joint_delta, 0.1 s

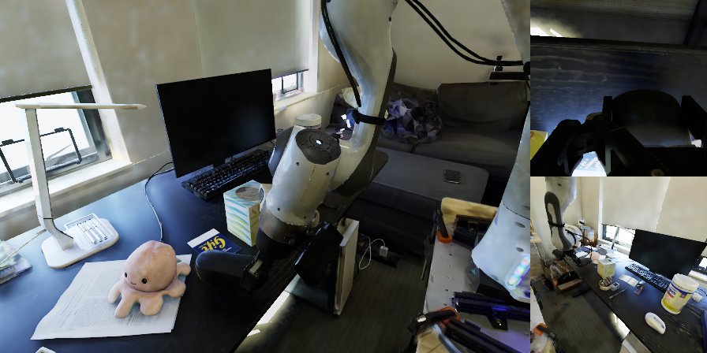R joints -1 29 26 -134 -99 162 116, 441 259 57, 36 2 -93, -2 100 2, 65. Camera 172 612 519, 50 -74 -44, -84 -54 -5

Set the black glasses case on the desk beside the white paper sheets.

R513532495519455475538461
